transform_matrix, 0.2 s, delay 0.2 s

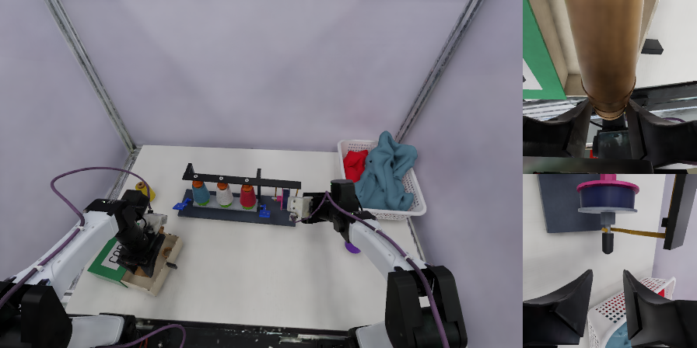R 405 -204 120, 59 50 -63, 74 -3 67, 41. L 171 293 98, -4 -5 -100, -15 -99 6, 45. Camera -73 -54 849, 63 3 -77, 5 -100 0
right matrix: -0.319 0.739 0.594 0.405 0.865 -0.030 0.501 -0.204 0.388 0.673 -0.630 0.120; gripper: 0.041
left matrix: 0.988 -0.148 -0.044 0.171 -0.150 -0.987 -0.050 0.293 -0.036 0.056 -0.998 0.098; gripper: 0.045

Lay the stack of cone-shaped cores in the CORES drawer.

right matrix: -0.318 0.739 0.593 0.405 0.865 -0.030 0.501 -0.204 0.388 0.673 -0.630 0.120; gripper: 0.042
left matrix: 0.993 -0.070 -0.094 0.168 -0.068 -0.997 0.019 0.309 -0.095 -0.012 -0.995 0.104; gripper: 0.000
